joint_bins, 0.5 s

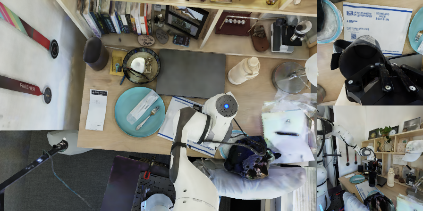R joints 11 -3 -21 -130 -1 128 -7, 502 -87 222, -1 2 -100, 7 100 2, 8. Camera 392 91 1285, 9 2 -100, 22 -97 0

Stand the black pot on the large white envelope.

131 120 137 106 125 142 143 1
